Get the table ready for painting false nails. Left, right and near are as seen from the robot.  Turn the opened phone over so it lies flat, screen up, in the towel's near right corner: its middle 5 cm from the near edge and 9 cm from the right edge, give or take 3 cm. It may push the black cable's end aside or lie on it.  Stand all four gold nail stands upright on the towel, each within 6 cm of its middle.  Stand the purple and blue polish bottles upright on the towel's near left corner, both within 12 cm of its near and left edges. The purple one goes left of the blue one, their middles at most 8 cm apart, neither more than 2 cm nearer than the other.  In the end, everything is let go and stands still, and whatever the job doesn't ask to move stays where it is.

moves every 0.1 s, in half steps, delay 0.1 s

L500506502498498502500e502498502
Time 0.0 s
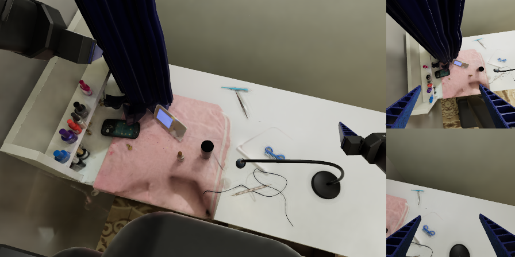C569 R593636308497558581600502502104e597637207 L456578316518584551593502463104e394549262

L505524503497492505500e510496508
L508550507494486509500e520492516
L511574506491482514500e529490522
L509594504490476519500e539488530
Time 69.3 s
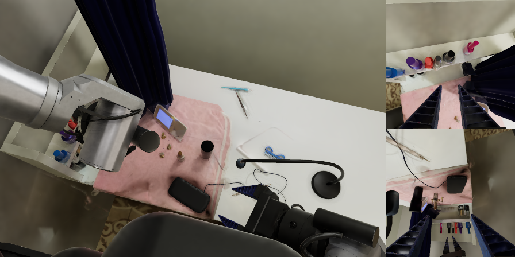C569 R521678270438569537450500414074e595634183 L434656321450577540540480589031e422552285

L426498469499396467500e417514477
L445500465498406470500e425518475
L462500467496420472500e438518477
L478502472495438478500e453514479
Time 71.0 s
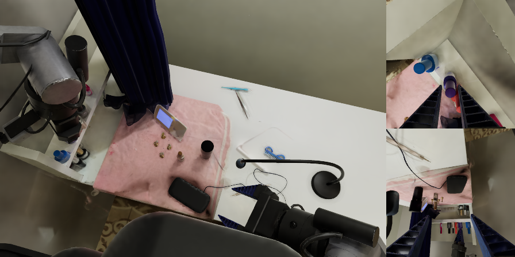C569 R521678270438569537450500414074e595634183 L417664312466593489440488579031e400560280

hold
hold
L498500500500500500478
L498500500500500500478
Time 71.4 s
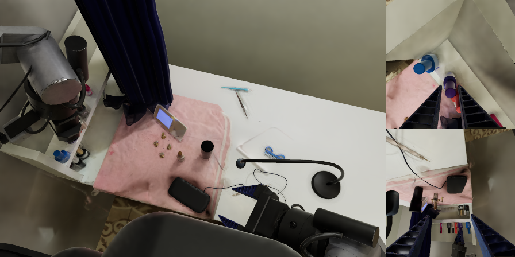C569 R521678270438569537450500414074e595634183 L417664312466593489440488579026e400560280

L500500500500500500488
L500500500500500500493
L500500500500500500493
L500500500500500500493
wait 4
L519490484497498503490e509498506
L552466448492496512490e530492516
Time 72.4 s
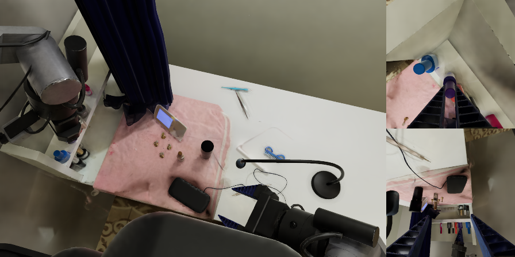C569 R521678270438569537450500414074e595634183 L417664311466593488439488579017e401560280

L573448421490498521490e548490524
L557454433494502518490e541492520
L524480470498504509490e518498508
L505496493
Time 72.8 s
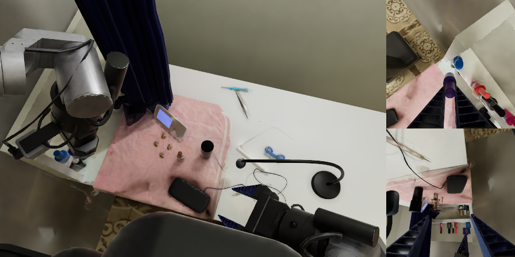C569 R521678270438569537450500414074e595634183 L428656299456588483439485578017e407559283

hold
hold
hold
L503516503502498500490e506506507
L510558510505496497490e517522523
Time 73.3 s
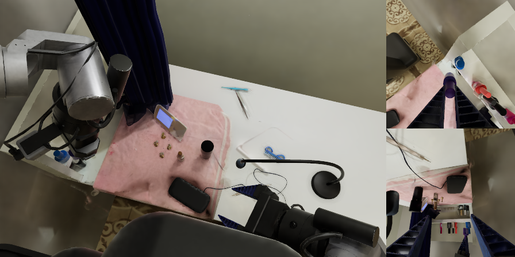C569 R521678270438569537450500414074e595634183 L428656299456588484440484578017e408560285

L521608512507494494490e529544539
L528644498506494491490e535564550
L534652478501494487490e534574546
L531632463497496486490e526570535
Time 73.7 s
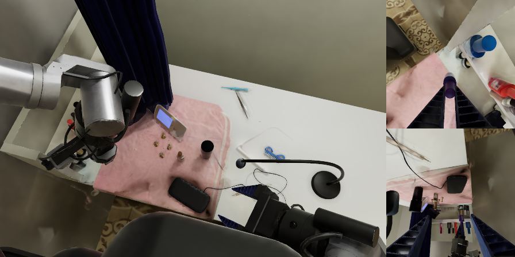C569 R521678270438569537450500414074e595634183 L434679301462592488436483575017e413568291

L520586467496498491490e515548521
L506534482e504520507
L502508498
hold
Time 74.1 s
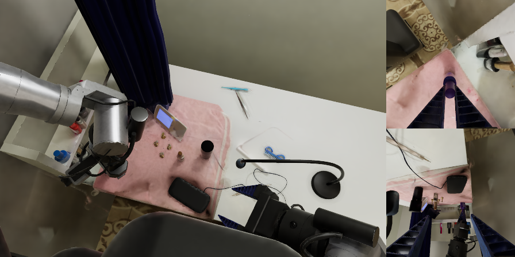C569 R521678270438569537450500414074e595634183 L437693296467593485434488574017e417577296

hold
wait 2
L500500500500498500515
L500500500500500500516
L500500500500500498512
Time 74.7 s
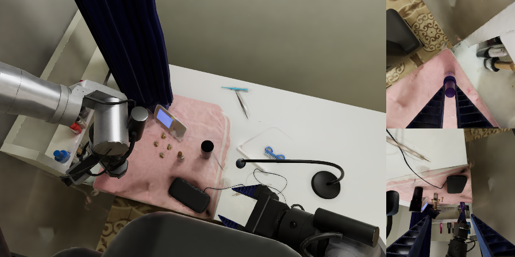C569 R521678270438569537450500414074e595634183 L437693296467593485434488574024e417577296

hold
hold
hold
hold
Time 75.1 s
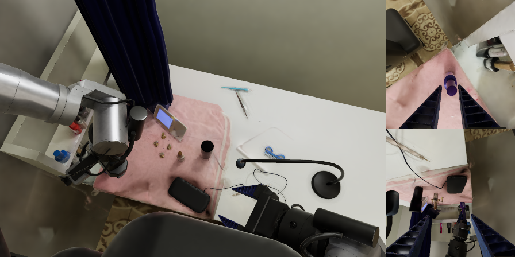C569 R521678270438569537450500414074e595634183 L437693296467593485434489574031e417576296

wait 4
L500496498500502502500e506494501
L501484496501508504500e520482500
L497470495500516510500e539462500
L489454498501520514500e554446495
L478440503504522520500e564430484
